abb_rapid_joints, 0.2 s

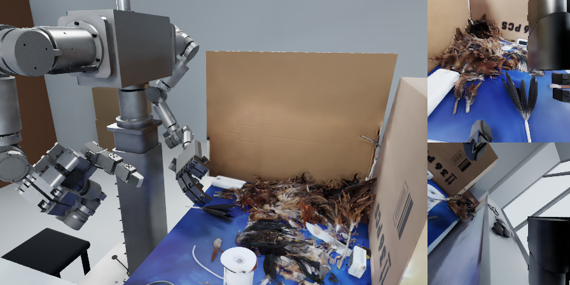R joints 86 -87 27 43 -91 -143 -1, 252 -448 357, 94 -1 -34, 0 100 -1, 162, tips -100 4 163, -213 -171 120, -193 -198 120, -52 -80 42, -35 -101 41. L joints -53 -111 -94 71 -85 -64 19, 245 76 92, 62 34 -71, 72 -60 34, 135, tips -106 20 158, -180 164 134, -158 188 135, -47 84 40, -29 104 40. Camera 630 -863 650, -32 88 -34, 94 34 0
T_ROB_R: MoveAbsJ [85.7,-87.0,26.8,43.5,-91.4,-143.4,-0.9], vmax, fine, tool0;
T_ROB_R: g_MoveTo 162.0;
T_ROB_R: Set_thumb [-100.3,3.6,163.1];
T_ROB_R: Set_index [-213.0,-171.1,119.8];
T_ROB_R: Set_middle [-192.7,-197.6,119.5];
T_ROB_R: Set_ring [-51.6,-80.2,41.5];
T_ROB_R: Set_little [-35.0,-101.4,41.5];
T_ROB_L: MoveAbsJ [-53.3,-110.6,-93.5,70.8,-84.9,-63.8,19.1], vmax, fine, tool0;
T_ROB_L: g_MoveTo 135.2;
T_ROB_L: Set_thumb [-106.2,20.4,158.1];
T_ROB_L: Set_index [-180.1,164.1,133.6];
T_ROB_L: Set_middle [-158.4,188.1,134.7];
T_ROB_L: Set_ring [-46.9,83.8,39.9];
T_ROB_L: Set_little [-28.6,103.7,40.4];

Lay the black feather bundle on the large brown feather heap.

T_ROB_R: Set_index [-212.9,-171.0,119.9];
T_ROB_R: Set_middle [-192.3,-197.2,120.0];
T_ROB_R: Set_ring [-51.8,-80.3,40.9];
T_ROB_R: Set_little [-35.2,-101.5,40.8];
T_ROB_L: MoveAbsJ [-57.1,-113.6,-90.5,68.2,-80.9,-56.3,19.0], vmax, fine, tool0;
T_ROB_L: g_MoveTo 134.6;
T_ROB_L: Set_thumb [-105.7,20.3,158.1];
T_ROB_L: Set_index [-179.2,163.2,134.2];
T_ROB_L: Set_middle [-157.6,187.3,135.3];
T_ROB_L: Set_little [-28.7,103.7,39.9];
